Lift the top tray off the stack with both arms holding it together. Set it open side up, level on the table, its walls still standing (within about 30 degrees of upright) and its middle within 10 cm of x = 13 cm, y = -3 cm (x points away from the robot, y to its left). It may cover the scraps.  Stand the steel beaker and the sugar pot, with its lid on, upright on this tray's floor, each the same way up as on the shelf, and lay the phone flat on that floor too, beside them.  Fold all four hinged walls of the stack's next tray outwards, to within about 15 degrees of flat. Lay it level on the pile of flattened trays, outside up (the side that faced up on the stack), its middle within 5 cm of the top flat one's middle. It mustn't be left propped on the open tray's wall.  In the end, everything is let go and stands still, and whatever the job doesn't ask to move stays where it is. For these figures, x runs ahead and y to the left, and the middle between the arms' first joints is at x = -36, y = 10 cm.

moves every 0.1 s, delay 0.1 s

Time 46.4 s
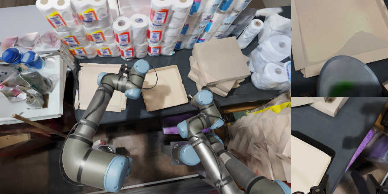C573 R590760316518597513564498423060 L475751348467594510530500595077

R580525478502521498500 L574523494500509500490
R581525478501521498500 L574524493501509500490
R579526478502520498500 L565527495501508500490
R577528479502520498500 L556531495501507500490
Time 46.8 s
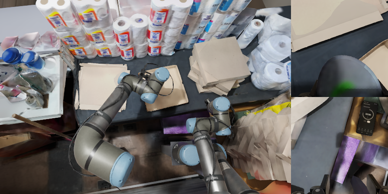C573 R619769308524597510541499409060 L502761346469594514541501591077

R566536483502515496500 L538536499500504500490
R558543486502512494500 L527540500
R544553492502505491500 L515537502
R538558495503503489500 L511533500
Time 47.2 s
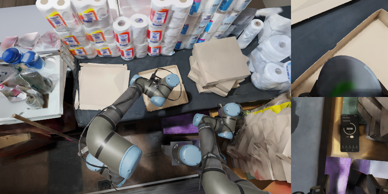C573 R643783303531595508524500403060 L516774345469594515545500589077

R531560497502500488500 L505523500
R530559497502500489500 L503517500
R527556498502500490500 L501509500
R527555498502500490500 L501507500
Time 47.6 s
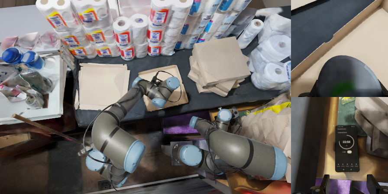C573 R655804302544589510523500403060 L518783345469594515545500589077

R524547498502500491500 L500503500
R521542497501500492500
R515529499501500494500
R510520499501500496500
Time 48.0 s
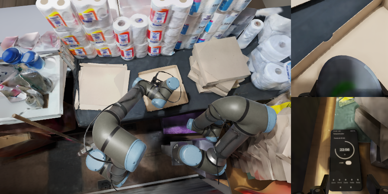C573 R663821301554583512523500403060 L518784345469594515545500589077

R505508500
R502503500
hold
hold
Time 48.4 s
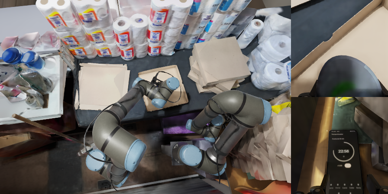C573 R665825301556582513523500403060 L518784345469594515545500589077

R500499501500500500527 L500500500500500500514
R500499501500500500527 L500500500500500500512
R500499501500500500525 L501496499500500500512
R500500500500500500512 L503492499500500500507
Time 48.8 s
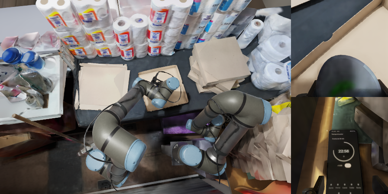C573 R665825301556582513523500403081 L518784345469594515545500589084

L506480497
L510470496
L502462496500501499500
L494460498500503499500
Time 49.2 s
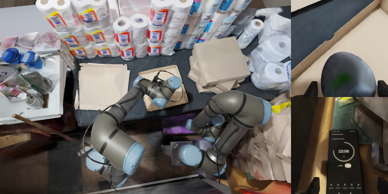C573 R665825301556582513523500403087 L520777344469594515545501589088

L470459503498506498500
L454460506497508497500
L434462509496510496500
L428463509496512496500
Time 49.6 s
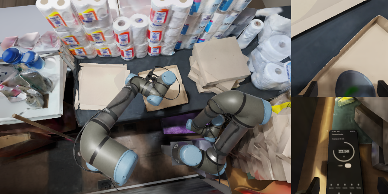C573 R665825301556582513523500403087 L508763345473595514552502585088

L423464510496512496500
L424465510496512496500
L424465510496512496500
L424465510495512497500
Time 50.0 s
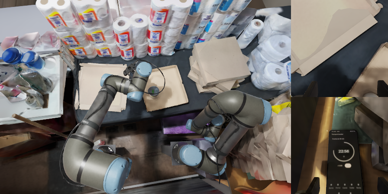C573 R665825301556582513523500403087 L480751348480597513565504576088

L423464510495512497500
L424464511496512497500
L423464511496512496500
L423465511496512496500
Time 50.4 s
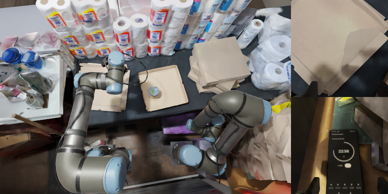C573 R665825301556582513523500403087 L452739352486599509576505565088

L422468512496512496500
L422471512496512496500
L421474513496512496500
L420475513495512497500
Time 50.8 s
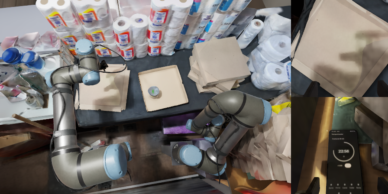C573 R665825301556582513523500403087 L424728356492600505585504552088

L420476514495513497500
L420477514495513497500
L420477513496512496500
L420476513496512496500
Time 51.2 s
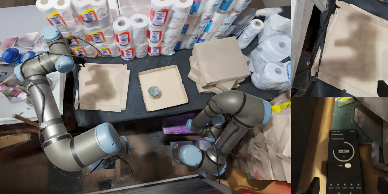C573 R665825301556582513523500403087 L394719360497600500593503537088

L419479511496511497500
L419482509496510497500
L418489503497506498500
L418493500498504499500
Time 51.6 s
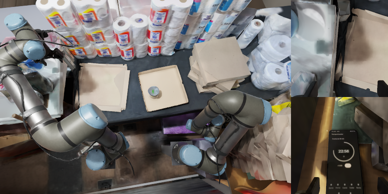C573 R665825301556582513523500403087 L365712364501600495597500525088

L423501496
L428503495
L437507495
L442507496
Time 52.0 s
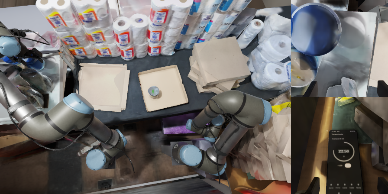C573 R665825301556582513523500403087 L337712362501600494597500522088

L451508497
L456507497
L470505498
L480503499
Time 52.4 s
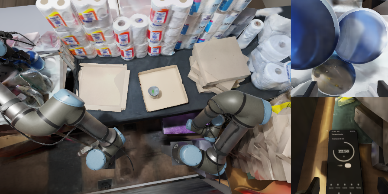C573 R665825301556582513523500403087 L319715361501600494597500522088

L492501499
L496500499
hold
hold
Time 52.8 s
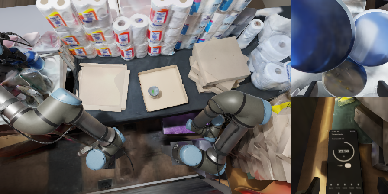C573 R665825301556582513523500403087 L316716361501600494597500522088

hold
R503503501500500499500
R505506502501500498500
R511513504501501495500 L500503499
R515518505501501494500 L500507497
R517523505501501494500 L499513495
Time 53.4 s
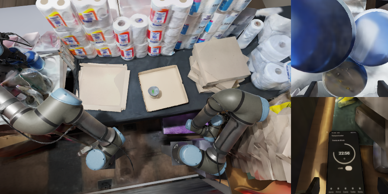C573 R667828302559580513522500403087 L316717361501600494597500522088

R515524505501500496500 L499514494
R512523503 L499516496
R510520502 L501515497
R507516500 L501516498
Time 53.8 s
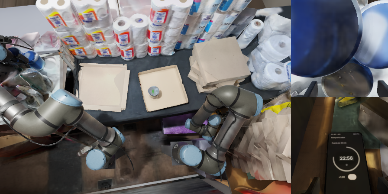C573 R672836304562577514522500402087 L315722359501600494597500522088

R505513501 L501518498
R502511501 L500520499
R501510501 L501521498
R501508500 L501516498
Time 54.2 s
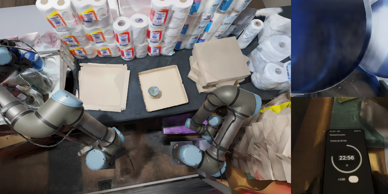C573 R674841304562577514522500402087 L315729359501600494597500522088

R501506500 L501511499
R501503500 L500504500
hold
hold
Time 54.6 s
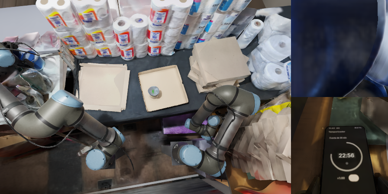C573 R674843304562577514522500402087 L315733358501600494597500522088

hold
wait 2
R500500500500500500460 L500500500500500500460
R500500500500500500460 L500500500500500500460
R500500500500500500460 L500500500500500500460
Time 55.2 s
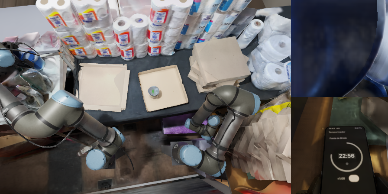C573 R674843304562577514522500402083 L315733358501600494597500522084

R500500500500500500460 L500500500500500500460
R499499500500500500460 L500498500500500500460
R498498500500501500460 L500497501500500500460
R493496500 L500491502
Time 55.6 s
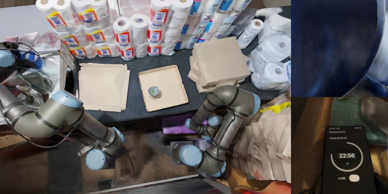C573 R674843304562577514522500402081 L315733358501600494597500522082

R488493500500503499490 L500486503499500500490
R482487499500503499490 L500480504497500499490
R479482498500504500490 L500477505496500499490
R478475496 L499471504495500499490
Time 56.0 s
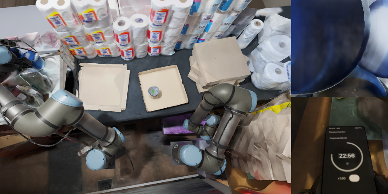C573 R669840303563577511519499402081 L316727359502600492597500522082

R479471495 L500469503496500499490
R480467494500500503490 L500465503496500499490
R480465495500500505490 L502465504
R481464496499500509490 L508468506
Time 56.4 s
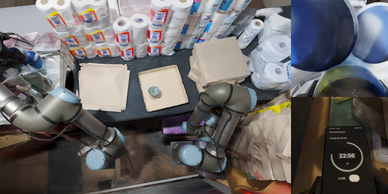C573 R662830301561578510517499402081 L316714360503599487597500522082

R481464497499499510490 L515473507
R483463497499500511490 L529483511502500500490
R483463497499500510490 L539490514503500500490
R484460500499500509490 L552500515504500501490
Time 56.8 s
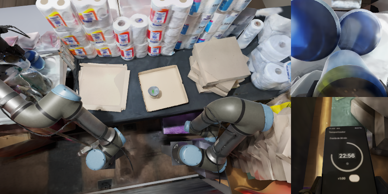C573 R655817300551586509518500402081 L322706363503599487597500522082

R484458503499500509490 L557502514504500501490
R484451506499500508490 L564510512504500501490
R484447508499500508490 L567513511503500500490
R482442509499499507490 L571517508502501500490
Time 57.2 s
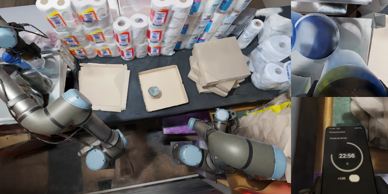C573 R649801300541591507518499402081 L343708368502600492597500523082

R480441511499498508490 L572518507502503500490
R469448511499490507490 L576520504502506501490
R461456511499482506490 L578522503501508501490
R447469510498468504490 L581524501500510500490
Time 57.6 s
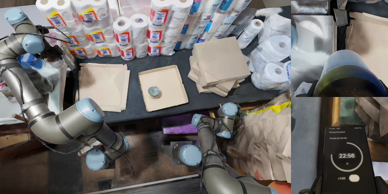C573 R640782304532595507525499403081 L370715370501600494598500518082

R440475510498461503490 L580525500500510500490
R433482510498455503490 L582525499500511500490
R433483509498455503490 L581525500500511500490
R433485511499456502490 L582525500500511500490
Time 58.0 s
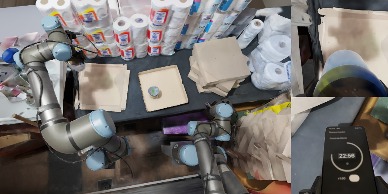C573 R618773307521596518568499427081 L400724370500600494600500505082

R434486512500457501490 L581525500500510500490
R439493522505462500490 L582526499500510500490
R443498531509466500490 L581526500500511500490
R448505542515473500490 L581528500501511500490
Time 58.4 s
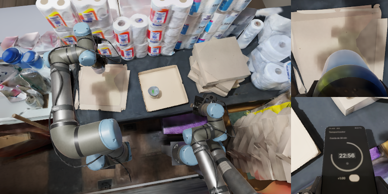C573 R594768313508596528596501471081 L429733371499600493600500491082

R451509546517476499490 L580530501500511499490
R455511546518479499490 L579535501500511499490
R457511544517480499490 L578536501499511500490
R461510541516482499490 L578537501500511500490
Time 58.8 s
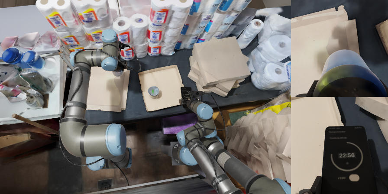C573 R576771329496587548600503501081 L458744371499600494597500477082

R464511539514483499490 L578537501500511500490
R470517533511487499490 L578536502500512500490
R475523529508491500490 L578537501499511500490
R482531524504496500490 L570538502500510500490
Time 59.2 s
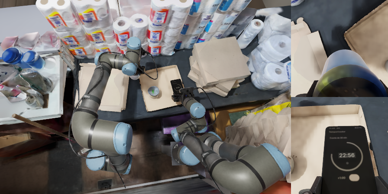C573 R563776343486578561598501521081 L487757372498600494593500463082

R486535523 L561540502500508500490
R488535519 L544543501500505500490
R490532517 L532545502
R494525511 L518542501
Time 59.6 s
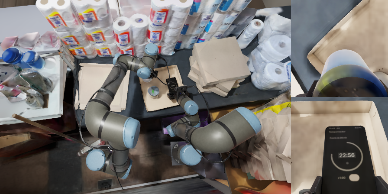C573 R558788351485577562597500524081 L507772372497600495589500455082

R497520507 L513538500
R499515502 L506527499
R499512501 L504521499
R500508500 L501513499
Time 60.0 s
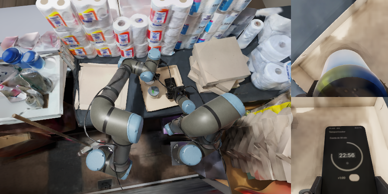C573 R557796353485577562597500524081 L511784373497600495589500455082

R500505500 L501510499
R500502500 L501505499
L501504500
L501502500
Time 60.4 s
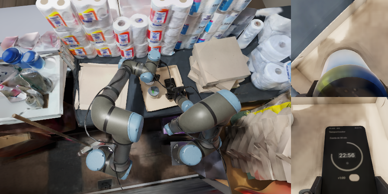C573 R557797353485577562597500524081 L511786373497600495589500455082

L501502500
hold
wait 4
R500500500500500500514 L500500500500500500514
R500500500500500500507 L500500500500500500506
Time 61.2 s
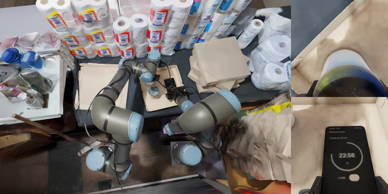C573 R557797353485577562597500524081 L511787373497600494589500455082

R500496500500500500507 L500496500500500500506
R500492499 L500492500
R501480497 L501480501
R501471495 L501470502
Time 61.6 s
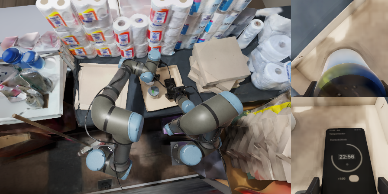C573 R557795353485577562597500524087 L511785372497600494589500455088

R505460491 L497460500
R508456488 L492458498
R515452482 L482456493
R518451479 L474457490
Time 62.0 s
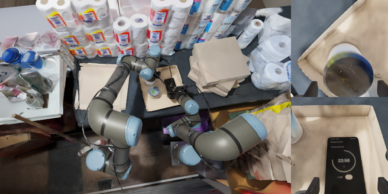C573 R559781349485577562597500524087 L510772372497600494589500455088

R520456478 L469462487
R519460480 L469467486
R514472487 L477477489
R509480491 L484484492
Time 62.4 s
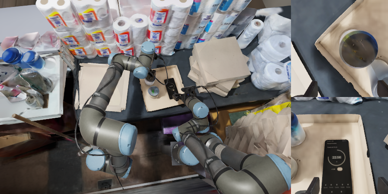C573 R566766342485577562597500523087 L500759368497600494589500455088

R503492497 L493493497
R501496498 L496497498
hold
hold
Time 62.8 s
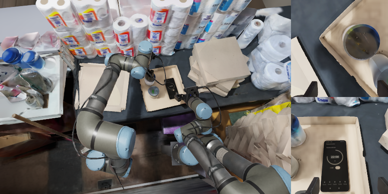C573 R567763340485577562597500523087 L498756366497600494589500455088

hold
hold
hold
hold
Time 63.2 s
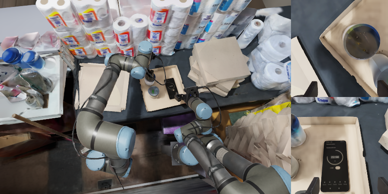C573 R567762340485577563597500524087 L497756366497600494589500455088

hold
hold
hold
hold
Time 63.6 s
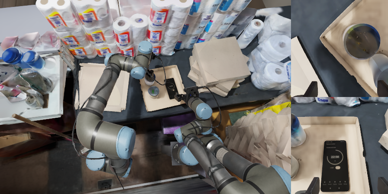C573 R567763340485577562597500524087 L497756366497600494589500455088

hold
hold
hold
hold
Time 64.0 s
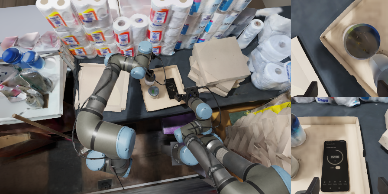C573 R567763340485577562597500524087 L497756366497600494589500455088

done
